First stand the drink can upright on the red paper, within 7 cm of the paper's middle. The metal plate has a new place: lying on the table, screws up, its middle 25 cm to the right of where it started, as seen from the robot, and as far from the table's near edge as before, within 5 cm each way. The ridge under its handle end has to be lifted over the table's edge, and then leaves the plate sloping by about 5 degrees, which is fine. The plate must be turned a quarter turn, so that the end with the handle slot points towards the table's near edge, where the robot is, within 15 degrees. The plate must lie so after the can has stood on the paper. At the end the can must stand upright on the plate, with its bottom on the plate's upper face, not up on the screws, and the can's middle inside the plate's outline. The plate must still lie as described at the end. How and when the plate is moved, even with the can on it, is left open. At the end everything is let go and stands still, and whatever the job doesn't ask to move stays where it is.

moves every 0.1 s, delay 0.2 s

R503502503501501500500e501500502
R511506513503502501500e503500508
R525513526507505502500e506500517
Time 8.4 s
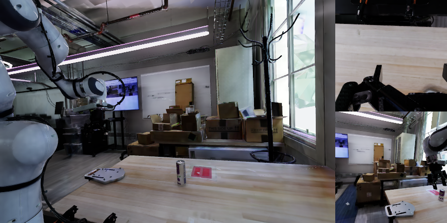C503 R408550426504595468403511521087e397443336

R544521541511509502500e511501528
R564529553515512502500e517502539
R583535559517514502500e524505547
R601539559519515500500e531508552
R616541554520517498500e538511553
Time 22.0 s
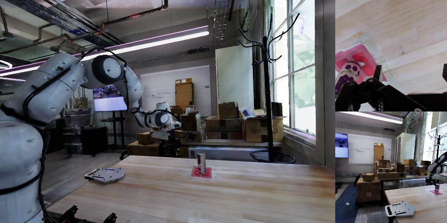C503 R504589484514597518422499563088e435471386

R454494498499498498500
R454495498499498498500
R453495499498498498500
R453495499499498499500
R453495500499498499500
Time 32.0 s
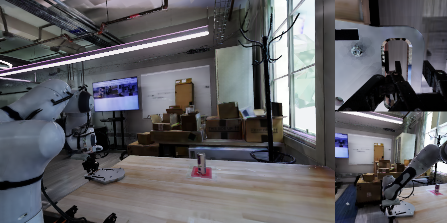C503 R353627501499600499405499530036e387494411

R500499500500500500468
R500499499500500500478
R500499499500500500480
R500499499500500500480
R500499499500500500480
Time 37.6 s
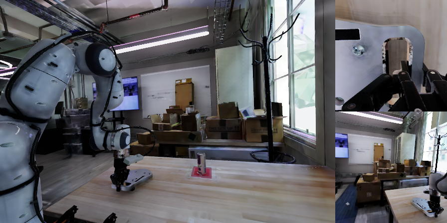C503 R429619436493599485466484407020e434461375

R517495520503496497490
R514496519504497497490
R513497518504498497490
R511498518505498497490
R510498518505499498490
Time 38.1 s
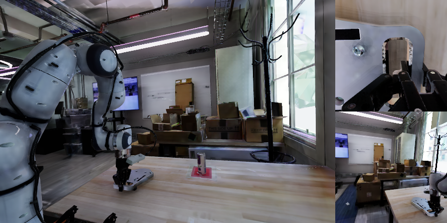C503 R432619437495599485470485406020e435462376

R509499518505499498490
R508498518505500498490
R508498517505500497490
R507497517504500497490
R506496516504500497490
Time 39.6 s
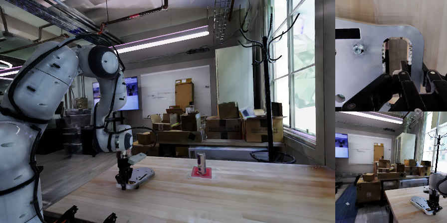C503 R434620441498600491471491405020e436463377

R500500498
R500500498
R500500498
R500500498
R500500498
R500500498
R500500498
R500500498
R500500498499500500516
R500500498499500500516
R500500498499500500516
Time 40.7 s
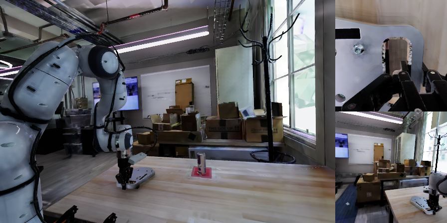C503 R435620442498600491471491405020e436463377

R498502495499499501508
R495505492
R494506492
R495506493
R496505494
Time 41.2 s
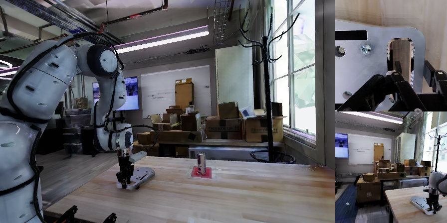C503 R436618443499600492470492405036e435463376

R498504497
R499503499
R500502500
hold
R501500501
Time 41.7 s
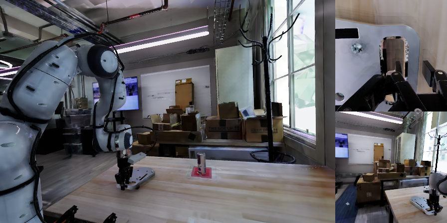C503 R434619441498600491471491405036e435463376

R502486503
R502473504
R503459505500503500500
R505449505501505498500
R510445504502511497500
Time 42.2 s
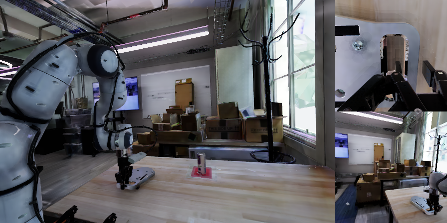C503 R434617442496600491471490405036e435462374

R514445502503516497500
R522450501503520497500
R528455500503521497500
R534462502504522497500
R537467505504524498500
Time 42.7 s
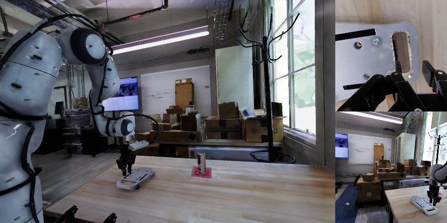C503 R438600446494600495456493411036e428454366

R539471508504525498500
R541474511504526498500
R543476513504526499500
R544479514504527499500
R545481515504527499500
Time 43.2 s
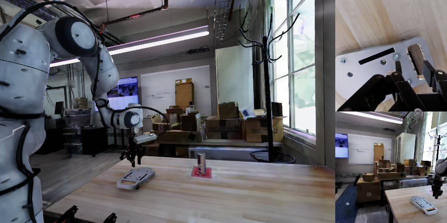C503 R452590448495600502433499425036e424451361

R545483516504527500500
R544486517504527500500
R544489518505527501500
R545492519505527501500
R546493520505527501500
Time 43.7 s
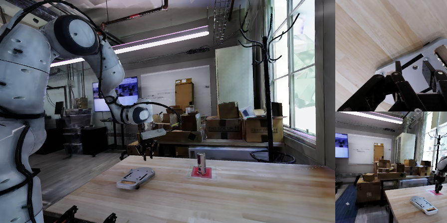C503 R469584452499600509414503448036e427451360

R546494521505527501500
R547495522505526501500
R547495522505526500500
R547496523505526500500
R546496523505526500500
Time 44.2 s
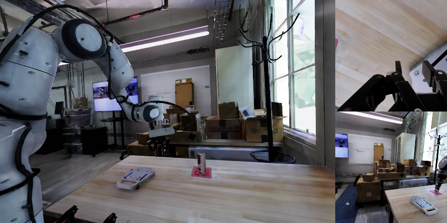C503 R487581456501599514403505477036e433454362

R547496524505526499500
R548496524505526499500
R548496524505526499500
R549496524505526498500
R549496524505526498500
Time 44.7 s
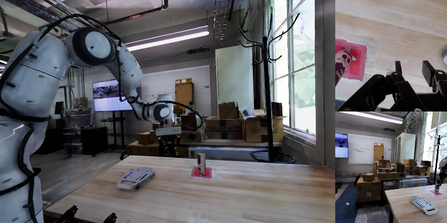C503 R504579461505598519400504507036e439459365

R550496523505526498500
R550496523505526498500
R551497523504526498500
R551497523504525498500
R536499520502518498500
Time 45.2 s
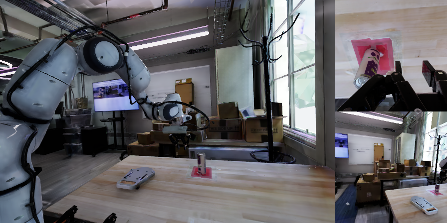C503 R521577466512597523407502537036e444464369

R533499518502517499500
R530498517501517499500
R530497516501516499500
R523497514500513498500
R519498513500511498500
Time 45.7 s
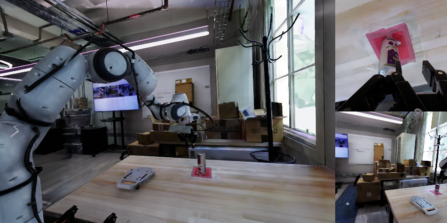C503 R534576470517596524418500557036e449471373

R516499512500510498500
R515498511500509498500
R514498510500509499500
R513498509499508499500
R512498509499508499500
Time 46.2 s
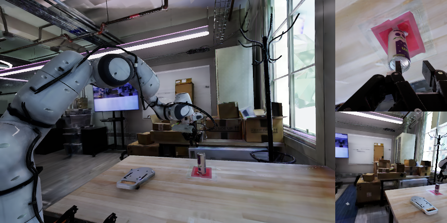C503 R541575472520595524424499565036e450474376

R511499509499508498500
R510499510500507498500
R507499509499506498500
R504499508499504499500
R502499507499503499500
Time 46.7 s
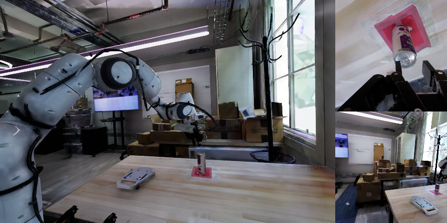C503 R545575473521595524429498570036e452477377

R501499506499503499500
R501499506499503499500
R500499506499503499500
R500499505
R500500504
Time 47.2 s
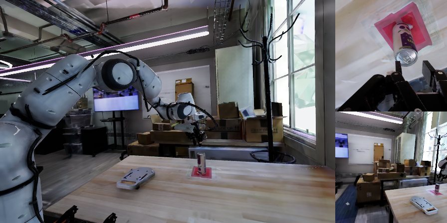C503 R546575474521595524430498571036e452478378

hold
hold
R502500498
R501500498
hold
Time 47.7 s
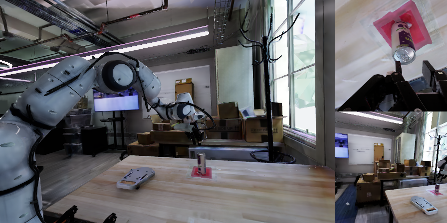C503 R545575475523595523431499573036e451478380

hold
hold
R501508502500499500540
R503517504500499500540
R505525506500500500540
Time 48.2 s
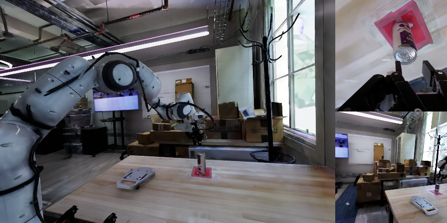C503 R546575475523595522431500573038e451479380

R508530509500500500538
R510531511501500499529
R511530512501500498519
R512529513502500498510
R512528513
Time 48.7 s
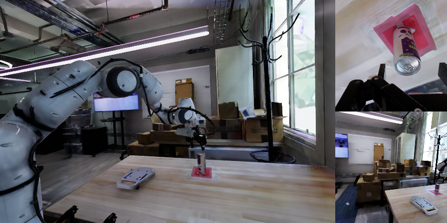C503 R546584476521596521431500573083e454484382

R511520512
R511518511
R510516511
R509515510
R508511509
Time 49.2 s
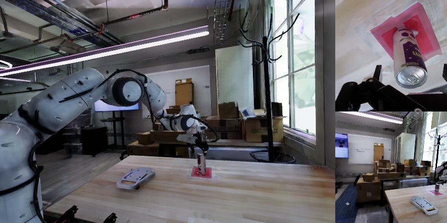C503 R549593478521596521431499573088e457492384

R508510508
R507508508
R507508507
R507509507
R507510507
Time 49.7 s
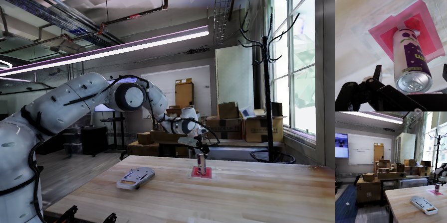C503 R550597479521595521432499573088e458496386

R506509507
R505506506
R505503506
R504500505
R504499504
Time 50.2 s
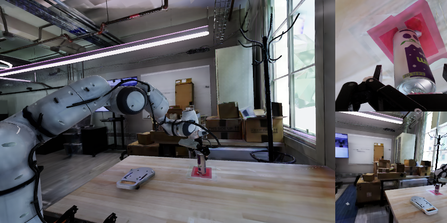C503 R551601480521595521432499573088e458499387

R503499504
R503500503
R502501503
R502501502
hold
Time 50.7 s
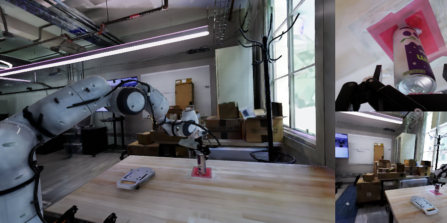C503 R552600481522595522432499573088e458500387

hold
hold
hold
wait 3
R499500500500499500460
R499500500500499500460
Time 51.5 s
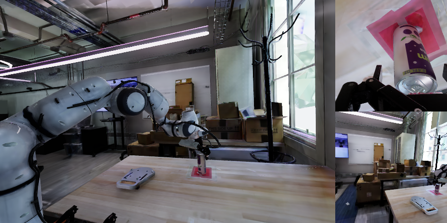C503 R552601481523595522431500573088e458500387

R499500500500499500460
R499500500500499500460
R499500500500499500460
R499500500500500500460
R499500500500500500460
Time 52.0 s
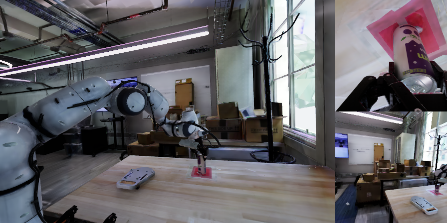C503 R552601481523595522431500573054e458500387

R499500500500500500460
R496487500500499500490
R494475500
R484465500499497501490
R475456499499495501490
R461458496498494502490
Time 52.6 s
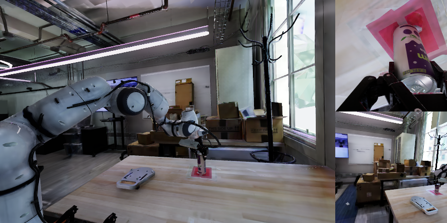C503 R552599482524594523430500572054e458499387

R451463492498494503490
R445471489497494503490
R442477488497494503490
R442482488498494502490
R442484488498494501490
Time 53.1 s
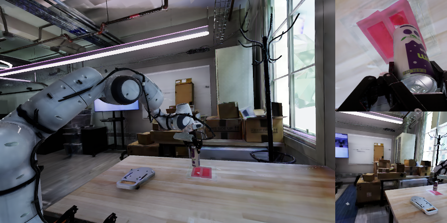C503 R541589484521595524426500567054e453488386

R443486488498494501490
R444487487498493500490
R445487488498493500490
R445487488498493500490
R446487488499494499490
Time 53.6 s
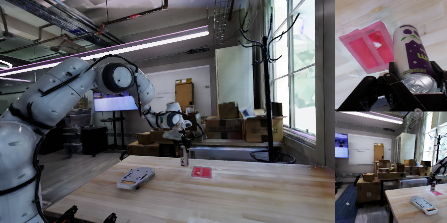C503 R523588484517596524421499561054e447478384

R446487488499494499490
R447487488499494499490
R447487489499494500490
R447487489499495499490
R448486490499495499490
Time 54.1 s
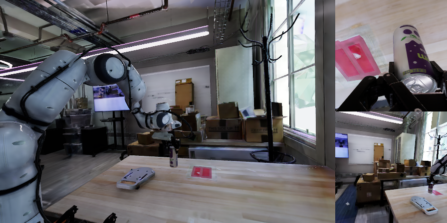C503 R504588484514596524415499553054e440470382

R448487490499495499490
R448487490499496499490
R449487490499496499490
R450487490499497499490
R450486491499497500490
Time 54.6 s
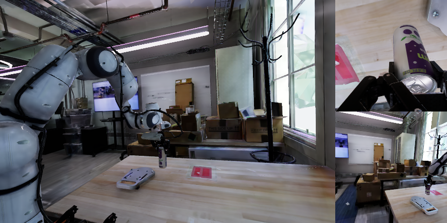C503 R486587484511597523411500545054e434465380

R450486491500497499490
R451487492500496499490
R451488491500496499490
R451491491499497499490
R453493491500497499490
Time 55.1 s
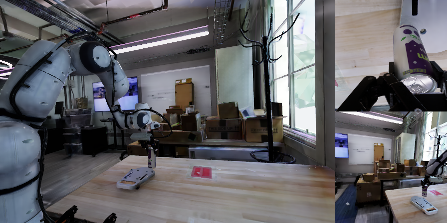C503 R468587484509597523407499538054e428460378

R466492492
R472496493500499499490
R479499493500499499490
R481501494
R483501495
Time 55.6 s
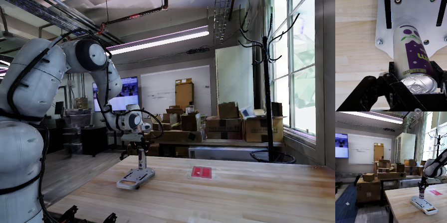C503 R453588483507597522405499532054e423458378

R487502496
R492503497
R496504498
R498505499501502499490
R499505499
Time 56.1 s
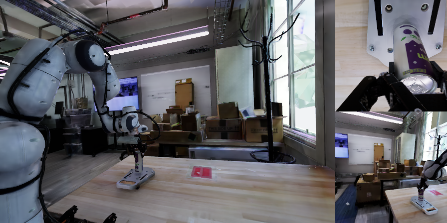C503 R448591482506597522405499530054e422458379

R499504500
R499502500
R498502499
R498502499
R498501498
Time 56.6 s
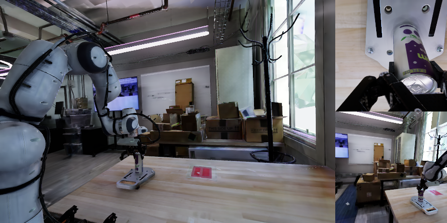C503 R448594482506597522404499529054e423459380

R498501498
R499501498
R498501498
R499501498
R499501498
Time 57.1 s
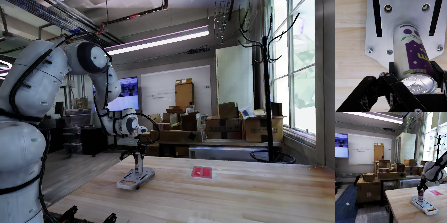C503 R447594482507597523405500530054e423459380

R499501498
R499501497
R499501497
R499501497
R499501497
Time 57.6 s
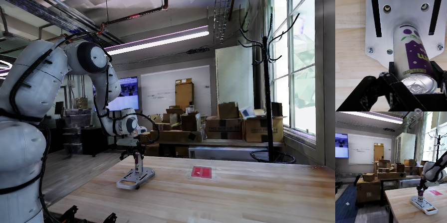C503 R447594482507597523405500531054e422459380

R499501497
R499501497499500500535
R499501497499500500535
R499501498499500500535
R501498501500500500525
R503495505501500499516
R503494505501500499506
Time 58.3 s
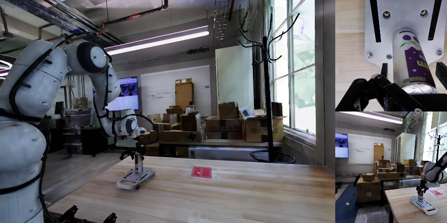C503 R446595480507597522405500531077e422459380

R503494505
R503495505
R502496504
R501498502
hold
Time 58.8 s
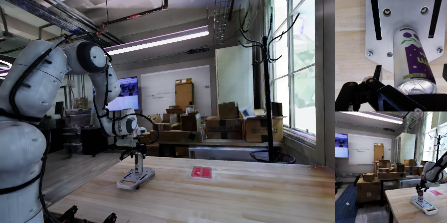C503 R447594481508597523405500531088e422459380

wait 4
R499488496
R498475493
R496461489
R494452486
R492449482
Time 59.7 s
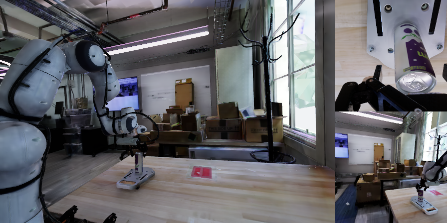C503 R448591482509597523405501532088e421458378

R492450478
R494466480499498502500
R495482483499497502500
R496496487499497502500
R497503490499497502500
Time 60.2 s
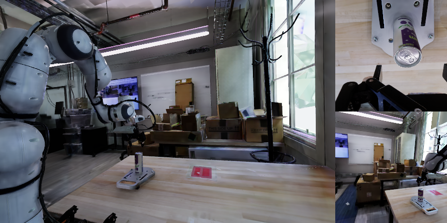C503 R446574479510597523406502533088e415451368

R497505493499498502500
R498503494500498502500
R498501496500498502500
R499500498
hold
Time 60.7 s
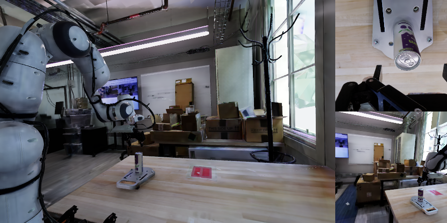C503 R446574477508597522405501533088e414450366

hold
hold
hold
hold
hold
